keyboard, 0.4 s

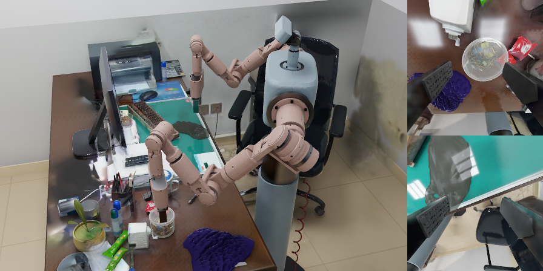R -32 1176 1987, 0 100 -1, 15 0 99, 82. L -158 1171 1213, 2 100 6, -24 -6 97, 82. Camera 1274, 0 56 83, 100 0 0

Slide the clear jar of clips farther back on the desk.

L> d32 f2 w13 k1 e15 l6
